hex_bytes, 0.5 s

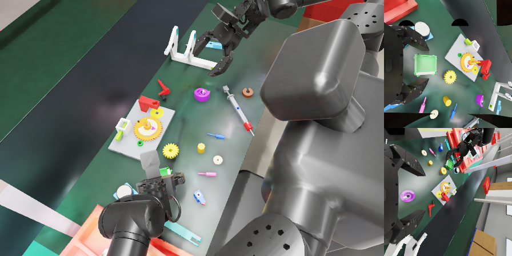R 25 695 674, -63 71 -32, -45 0 89, 108. L -104 852 320, -12 87 49, 97 1 23, 94. Camera 886, 0 85 52, 100 0 0

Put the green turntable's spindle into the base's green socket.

80080080080080080000280680484B800800800205
